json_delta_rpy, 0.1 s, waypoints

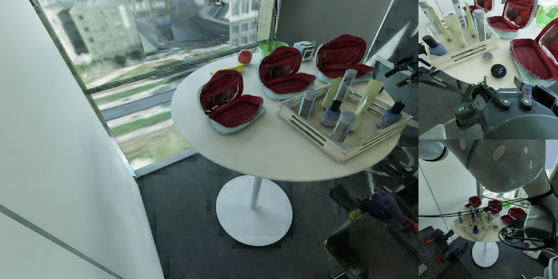R 508 -381 53, 36 65 -67, 87 -49 0, 78. Camera 146 562 500, 67 -26 -70, -43 -90 -8

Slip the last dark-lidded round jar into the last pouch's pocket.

{"arm": {"position": {"x": 10.2, "y": 12.8, "z": -16.5}, "rotation": {"roll": 0.1, "pitch": 0.2, "yaw": 0.0}}}
